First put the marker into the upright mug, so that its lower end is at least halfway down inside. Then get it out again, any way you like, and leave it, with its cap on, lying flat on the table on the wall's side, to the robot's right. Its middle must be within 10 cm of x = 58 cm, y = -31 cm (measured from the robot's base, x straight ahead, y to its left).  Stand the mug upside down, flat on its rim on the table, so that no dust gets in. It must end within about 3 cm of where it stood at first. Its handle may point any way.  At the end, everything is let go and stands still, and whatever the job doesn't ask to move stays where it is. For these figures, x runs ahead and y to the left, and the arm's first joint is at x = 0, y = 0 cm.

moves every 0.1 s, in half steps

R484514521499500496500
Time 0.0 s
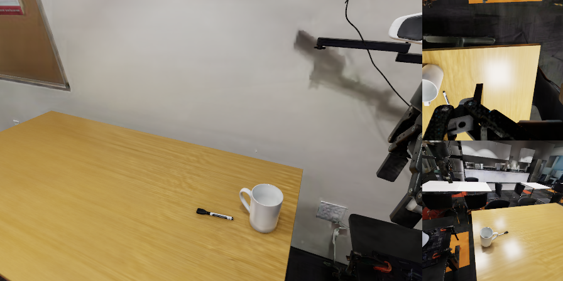C532 R560559303483599497458490410089e689503285

R469530540499498493500
R453542559497498490500
R442550574498496489500
R436552579497494487500
R433550579498494486500
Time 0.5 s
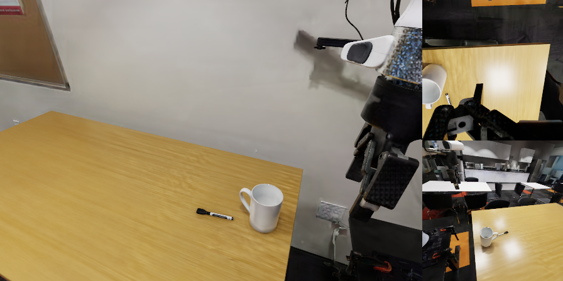C532 R554567312488599495458490410089e680497287

R446532560498494489500
R443530559498494489500
R441532564499494490500
R438538572501494489500
R450530559499496490500
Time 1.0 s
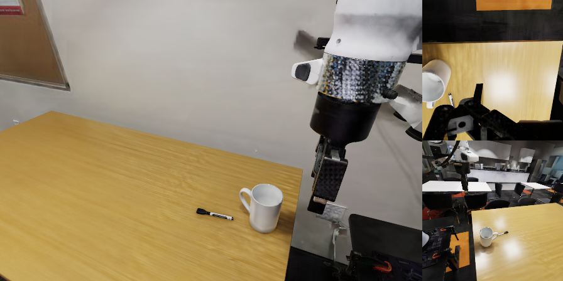C532 R546574322495600493459492409089e664490292

R447534561499494490500
R443538565499494490500
R438542575501494489500
R449534560499494490500
R446538563499494490500
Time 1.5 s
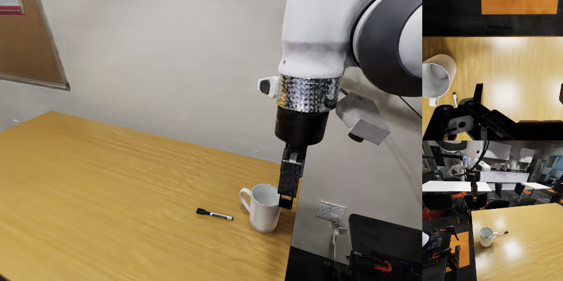C532 R540581330501600492460493409089e650486297

R443542565499494490500
R439546573501494489500
R449536560499494490500
R446540563499494490500
R444544567499494490500
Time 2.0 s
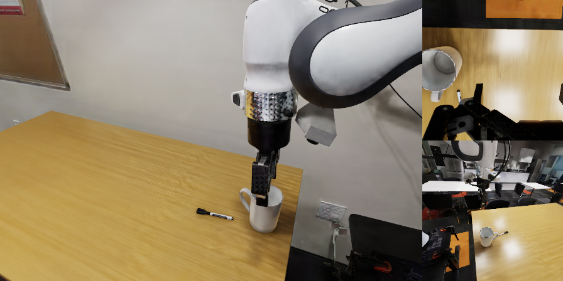C532 R532590340507599490461494408089e634486304

R439548573501494489500
R451538560501494492500
R450542561499494490500
R448544566498494489500
R443550572500494487500
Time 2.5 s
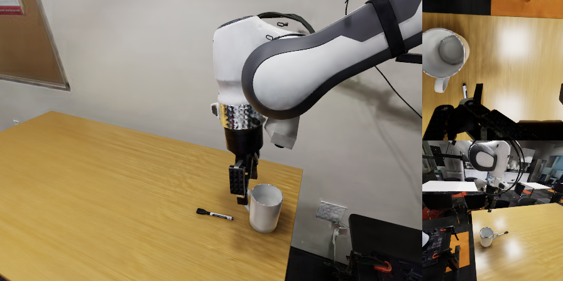C532 R524599349513599490463495407089e619489311

R456538559500494487500
R454542560500494487500
R453544562498494486500
R448550568498494486500
R459538556500494487500
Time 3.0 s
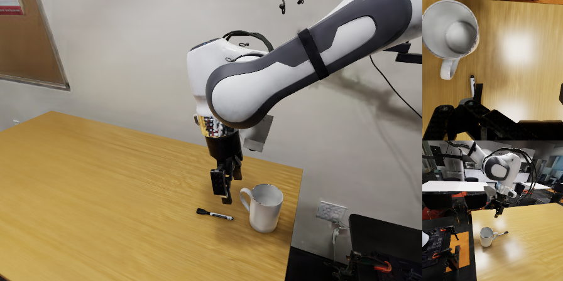C532 R517608358519597489464496407089e605496318

R457544561500494487500
R456546562500492487500
R451552569498492486500
R459540556500494487500
R457546561500494487500
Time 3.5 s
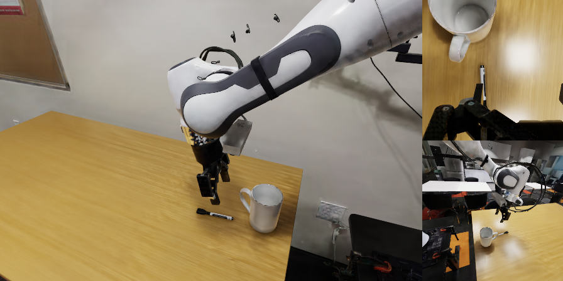C532 R511617366526596488466497406089e593506324

R454548563500494487500
R451550566500494487500
R457542558501494489500
R462540554501494489500
R465534548499494490500
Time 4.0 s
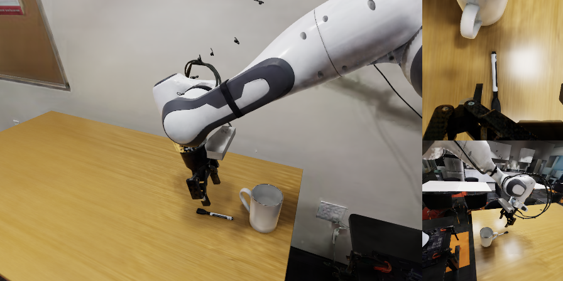C532 R505626374532594488467498405089e583518330

R468526543501494492500
R471522540501494492500
R476518536502494493500
R479512534500496494500
R482510531500496494500
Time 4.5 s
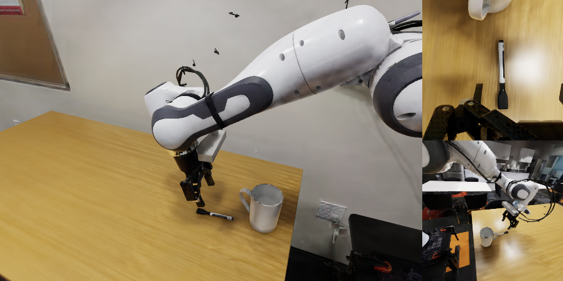C532 R501631378535593487469499405089e577527333

R485508529500496494500
R487508527502496496500
R487508527502496496500
R491504523502496496500
R493500519
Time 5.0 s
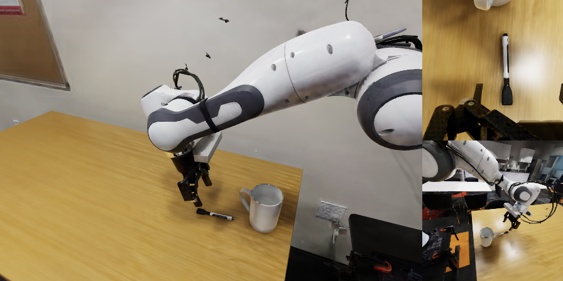C532 R499634380536592487469499405089e575533335

R496496517
R497494515
R499492514
R499492514
R499494511
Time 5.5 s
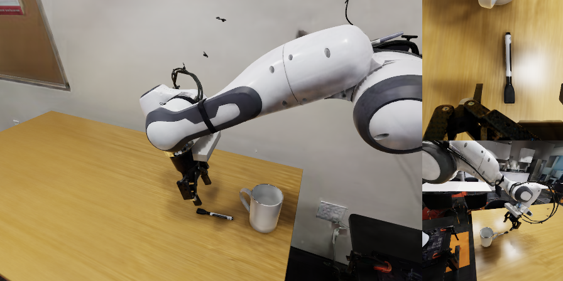C532 R499633381537592487470499405088e574534335

R499498508
R498500504
hold
hold
hold
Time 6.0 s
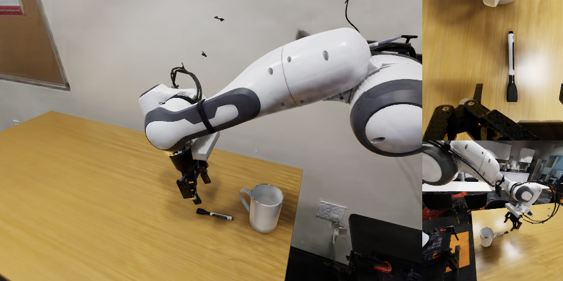C532 R498633382538592488471500404088e574536335

hold
hold
R496514498501500504480
R492528499504500507480
R482558500506498516466
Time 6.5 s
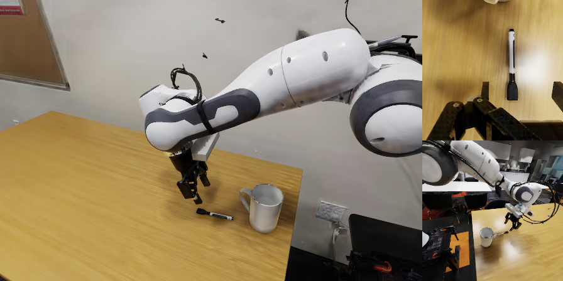C532 R497635383536593489471500404071e574536335

R476582500507498523475
R483570496506498519485
R495566491503500516485
R498558489502500514491
R502548487501500510493
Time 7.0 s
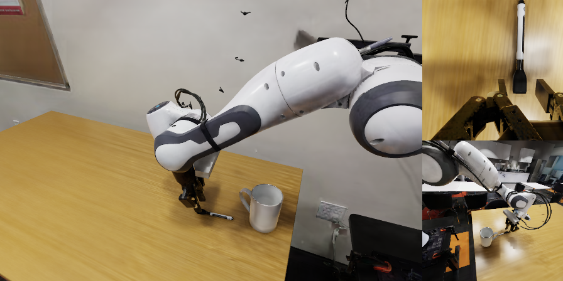C532 R494647384528596493472501404041e574536335

R505538485499500508500
R504528486500502506500
R502520487
R500516487
R498516489
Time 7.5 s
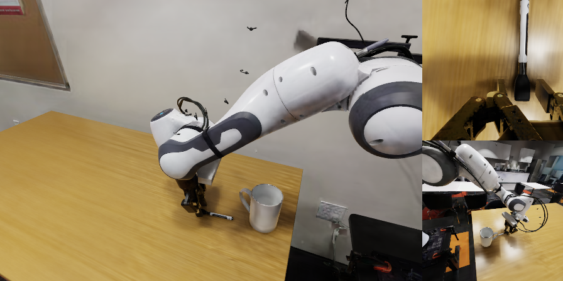C532 R495652384527596494473501404041e574536335

R498516489
R497516490
R497514490498502504490
R497510490498502504490
R498510491498502504461
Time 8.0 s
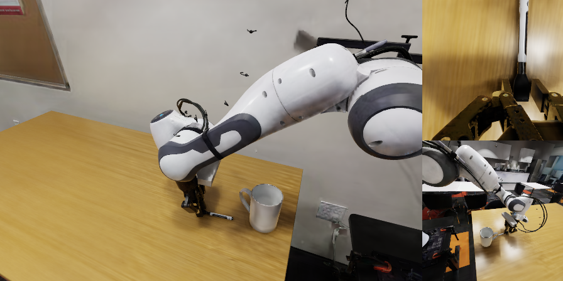C532 R495652383527596494473501404030e573537335

R501512492498502504468
R501512492498502504471
R502512493498502504480
R502512493498502504482
R502512493498502504483
R502512493498502504483
R502512493
R502510493
R502512493
R502512493
R502502493
R502492493
R502462493499502508490
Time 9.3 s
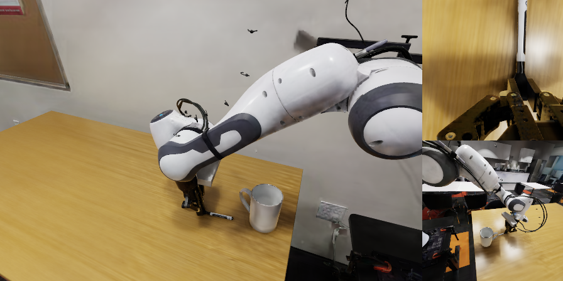C532 R495652383526596494473501404017e574536335

R502432493501502510490
R506388492503498521490
R512354490503496529490
R524330485506494537490
R536322477505494540490
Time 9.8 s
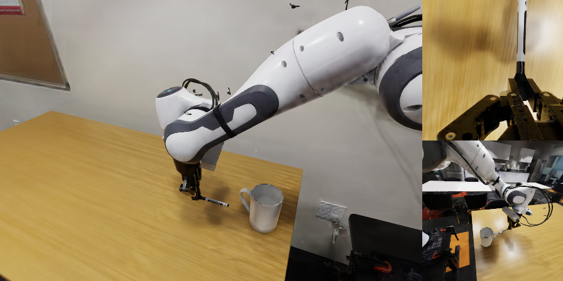C532 R491634386512599500475503403017e581523332

R539368469502496530490
R550378463502494533490
R550382463503492540490
R557380465504492547490
R569372464505490551490
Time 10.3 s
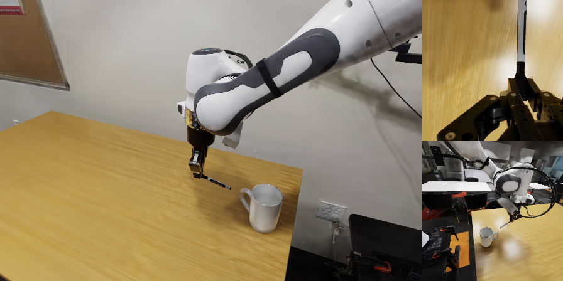C532 R494612385487599504479501402017e598503326

R587378460506490553490
R597390456509490553490
R610412453509490550490
R617432452509490550490
R600454459507494536490
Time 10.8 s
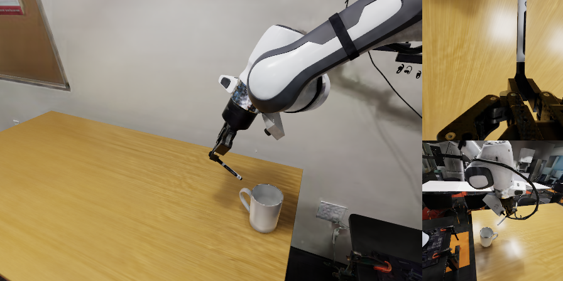C532 R507595381455589505485498401017e621490315

R602468462507494533490
R601474464509494535490
R592478466507494533490
R593484467508494530490
R585486467508494528490
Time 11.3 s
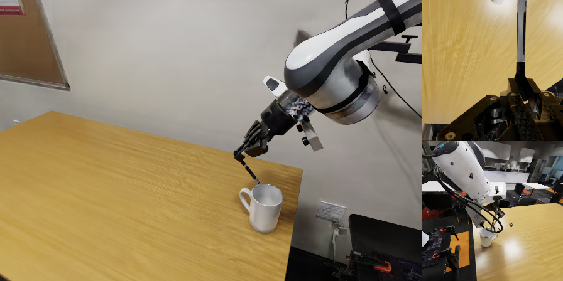C532 R522593378438578506489498401017e634486307

R573488469507494526490
R562490471505496522490
R550488473504496517490
R534486476503496513490
R526486475500496513490
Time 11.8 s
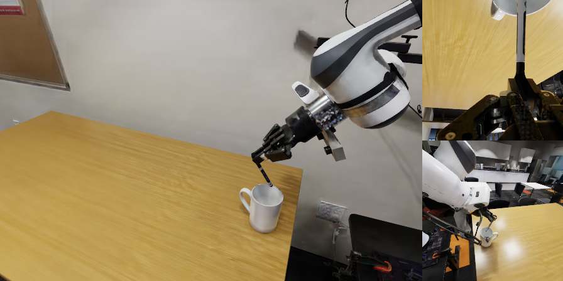C532 R533594376431572507490500401017e643486303

R522486476500496513490
R520488477500496513490
R520488477500496513490
R519488479499496511490
R519488479499496511490
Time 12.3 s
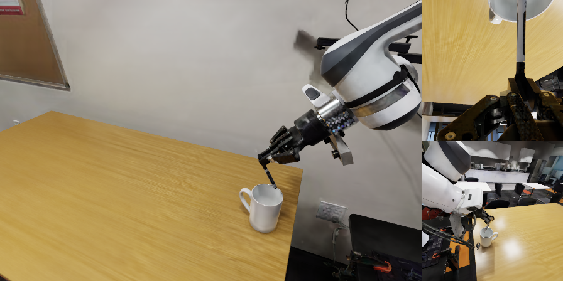C532 R536594375428569507491501400017e647486302

R513486481499496511490
R508486482499496508490
R503486485499498508490
R500486484498498507490
R498486486500498506490
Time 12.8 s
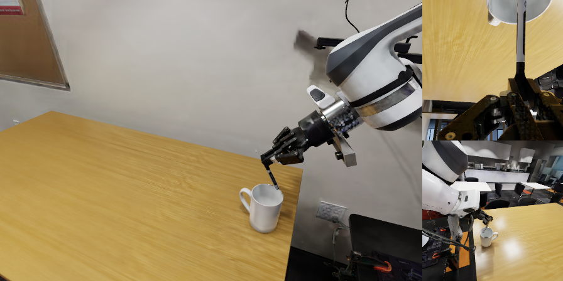C532 R538594374427568507491500400017e649486301

R498486486500498506490
R500488487500498506490
R501490492
R502494496
hold
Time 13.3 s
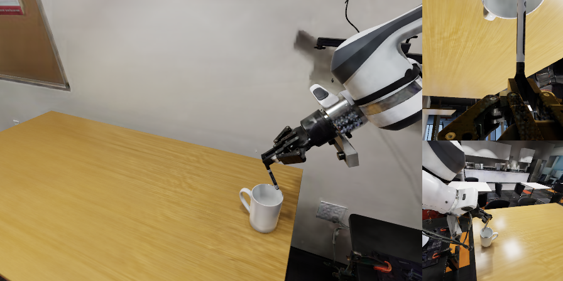C532 R538592372425566506492500400017e651486301

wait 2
R498504501
R498504501
R498504501
R498504501
R500504503
R500504503
R500504503
R498518504
R495532504
R494558505
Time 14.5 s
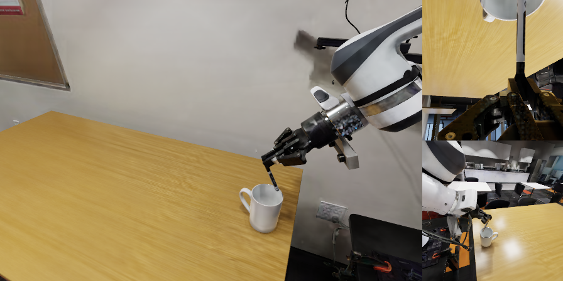C532 R538594372424565506492500400017e649486301

R492580507
R491572511
R490580513
R487582516
R486580515
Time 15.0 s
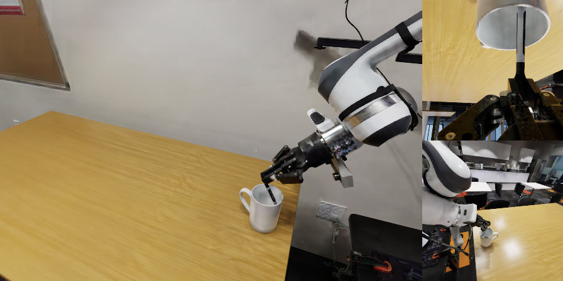C532 R538608371424565505492499400017e639486307

R487588516
R487592516
R490582516
R492572518
R492546518
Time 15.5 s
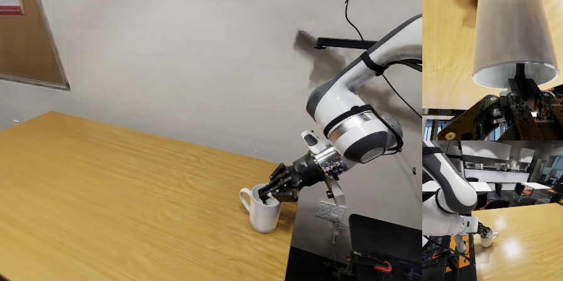C532 R538623371425566505493499400017e627488314

R492526518
R492510518
R492500515
R495498512500502503514
R496498511500502503512
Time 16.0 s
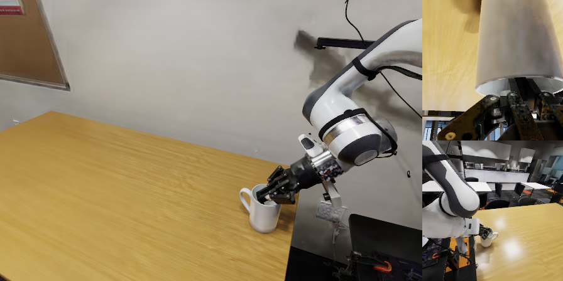C532 R537625372425566505493500400017e624489316

R498500510500502500512
R498502507
R498492501
R499480498
R497466497499502493500
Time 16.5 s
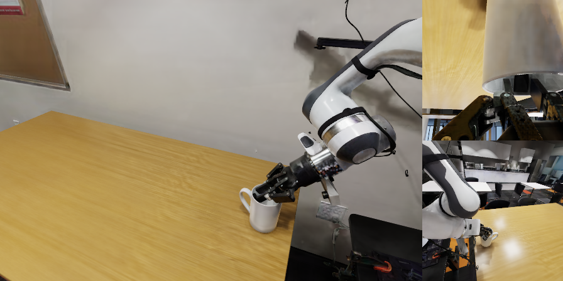C532 R537624373425566506492500400029e624489316

R497452497497504487500
R496452498495508473500
R492454499494514463500
R486464499493518456500
R486474499493518458500
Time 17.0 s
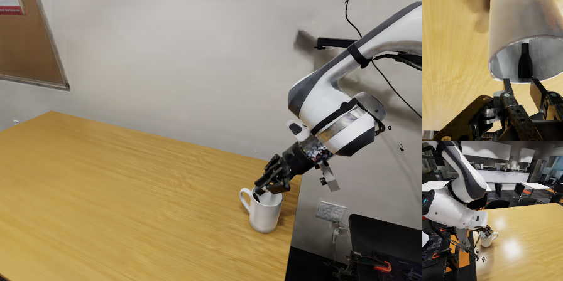C532 R536619375439579507487499401029e625488313

R486480499497518466500
R491484505497518469506
R494488505496516474506
R494492505496516474500
R498496504498516476500
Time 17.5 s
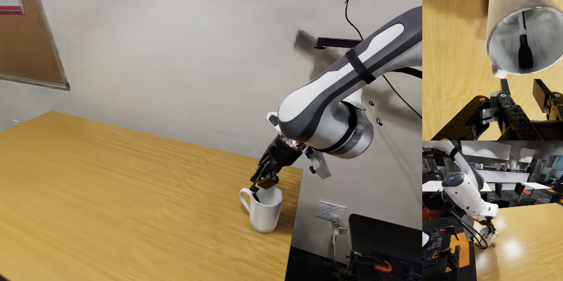C532 R533617376456589507481499402035e625488312

R498496507495520467500
R494496508493522461500
R488494510488524455505
R482490518488526452505
R477490525487528451507
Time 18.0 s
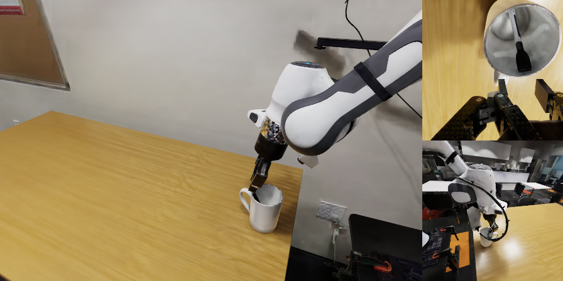C532 R533617376481598503471498404041e622489315

R472494529487526451500
R471498530487526451505
R468500530488524452500
R471502525494518466500
R471500522494518466500
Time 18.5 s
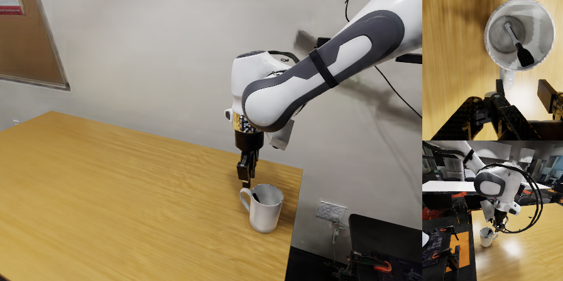C532 R530617379507599492459496409046e611494321

R474498519492518462500
R479492518494516468500
R474490522493516467500
R476490521492518462500
R479490521494516468500
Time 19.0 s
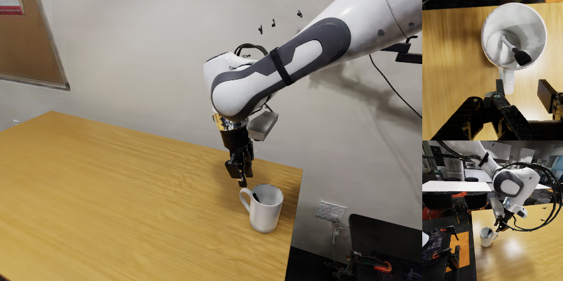C532 R529617380524595482452496412046e600501327

R479494521500512479500
R480496517505508488500
R488492510506508492500
R494486508506506495500
R495482507507506496500
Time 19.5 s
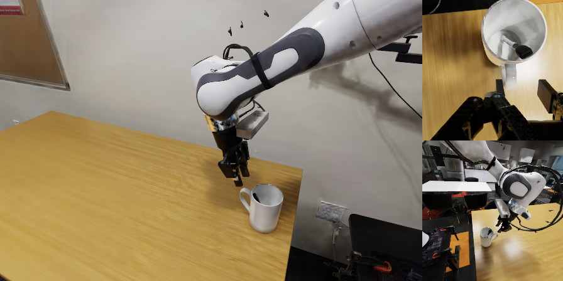C532 R527618382531593478449497414046e594507330

R497484505506504498500
R500490503506502498500
R503496500
hold
R504500499
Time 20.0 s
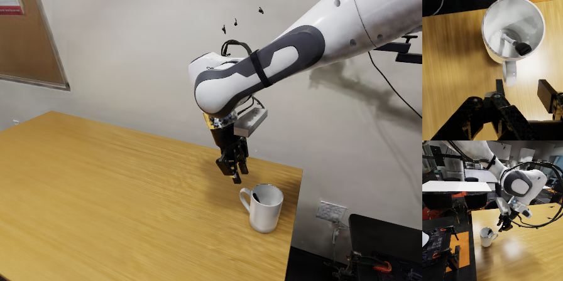C532 R526616382532593480447500415046e594507330

R504500499
R504500499
R504500499
R503500497
R503500497
R503500497
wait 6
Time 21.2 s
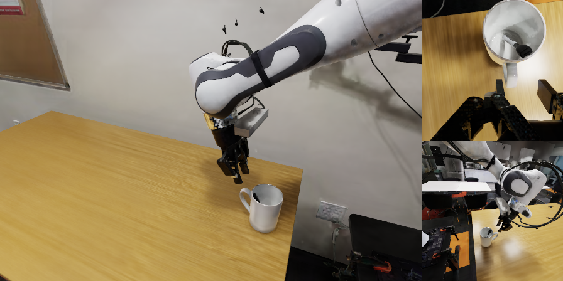C532 R527616382532593481447500415046e594507329

hold
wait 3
R497510503496500495500
R497520503494500490500
R498538504485502476500
R494554508478504466500
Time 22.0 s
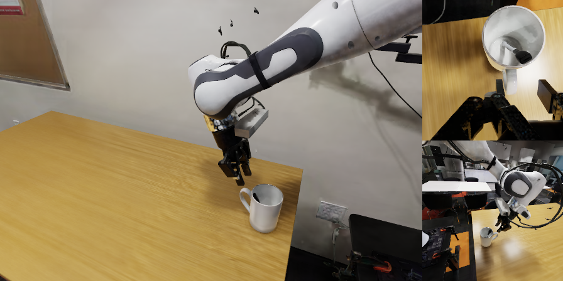C532 R529617381537590477447500415046e592509330

R489566512477506464500
R486576515478506469500
R492574509483506477500
R499566498488506486500
R500546494492506494500
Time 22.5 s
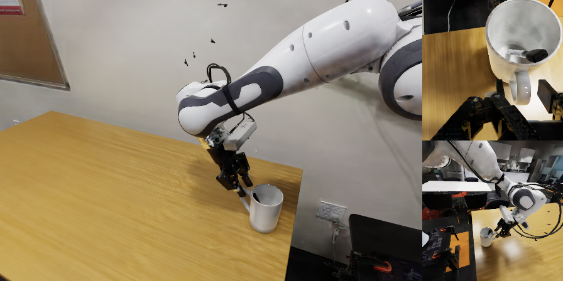C532 R531629382551581470447502415046e583523336

R499528490493506498500
R493514492496506501492
R492508494496506501492
R492510494496506501489
R492510494496506501495
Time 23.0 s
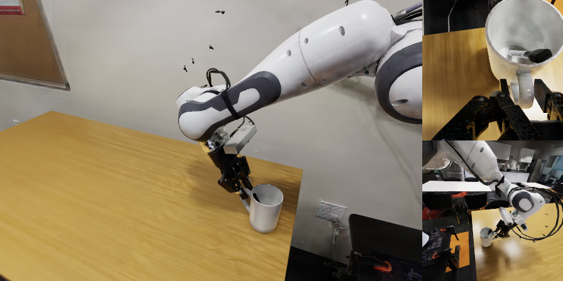C532 R532631381552580470447502415035e582524337

R492510494496506501490
R492510494496506501494
R493510495496506501469
R495508497497504500473
R494506500500502500477
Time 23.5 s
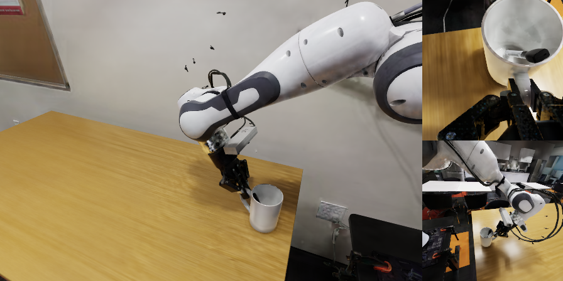C532 R531632380551580467445500416017e582524338

R493502501500502500483
R493502501500500500483
R493502501500500500483
R494502500
R496502501
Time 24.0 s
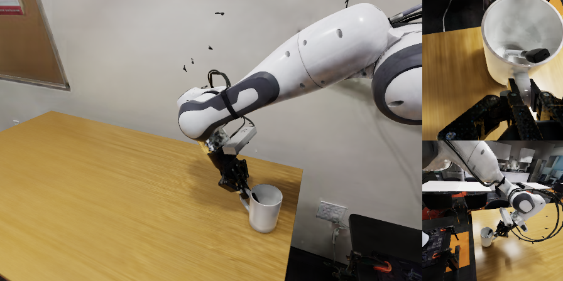C532 R531632380551580467445500416017e582525338

hold
hold
R505496496505500506490
R510490494508500512490
R522476486517500525490
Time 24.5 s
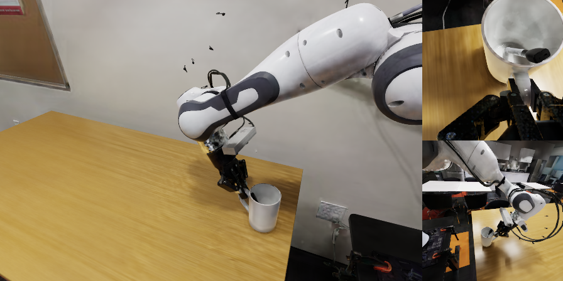C532 R530632381549581468445500416017e583523337

R537460476523500536490
R554442464529498543490
R567428453529496546490
R574420445528486545490
R575416440525476542490
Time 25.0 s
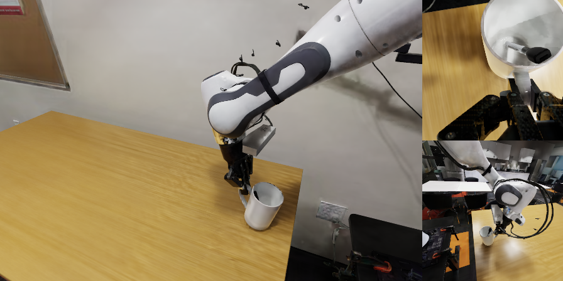C532 R530626380525595482446499416017e597504328

R568420447523466539490
R559428455521458537490
R546436471518454537490
R535444483518452537490
R526452499517450538490
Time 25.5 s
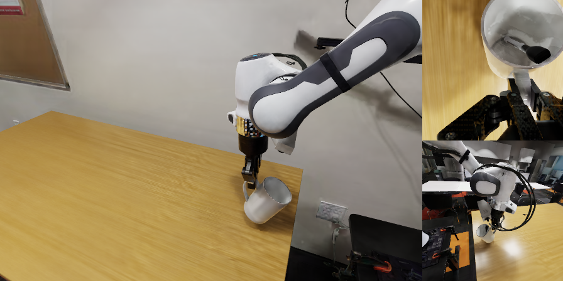C532 R533617376504600497465498407017e615492319

R518456508515450539490
R511462519511452541490
R506466529508452540490
R500472540507452542490
R495476546507454542490
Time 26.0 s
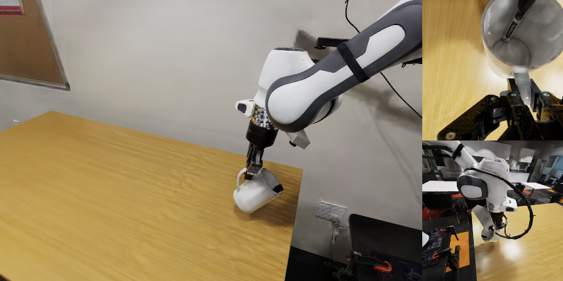C532 R529613382479598498491496401017e620490317

R492482555507454542490
R487488561507454542490
R483498570505454540490
R476502579503454540490
R474508580501454538490
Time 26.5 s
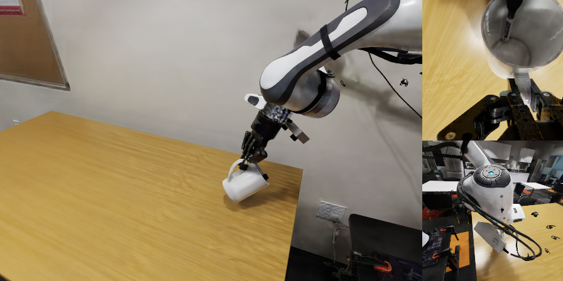C532 R526612392456589490516496401017e618492322

R471508580499454538490
R473510576497456537490
R476510571496458535490
R480510562495462534490
R482510555495466531490
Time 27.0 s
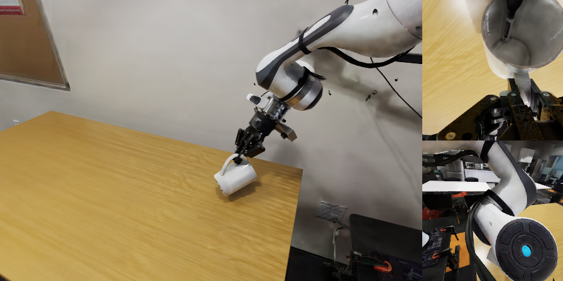C532 R522617405443577473538496408017e610501336

R485508547495468528490
R487506540497470527490
R489504533495472525490
R492502531494474524490
R495506525496480520490
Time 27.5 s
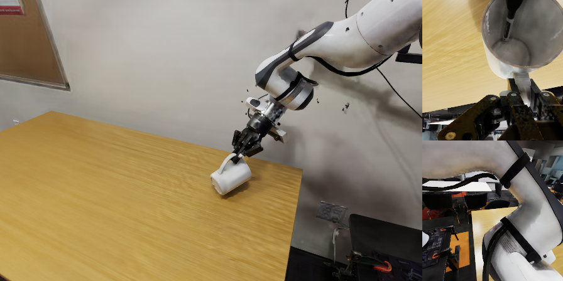C532 R521621411439568460552496415017e607510348

R497508518499484517490
R498504513500488516490
R498500504502490511490
R498496501502492509490
R502496499504494507490
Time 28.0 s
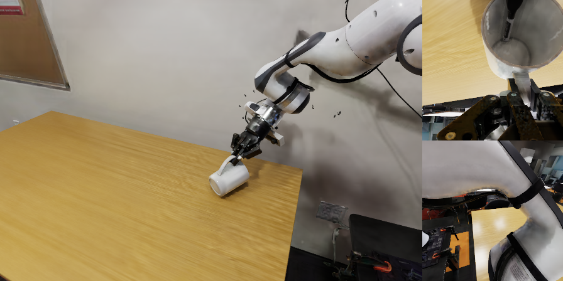C532 R520625414437564456555497417017e606516354

R503502497504494507490
R505506496504494507490
R505508496502494506490
R506506495504494505490
R506504495504494505490
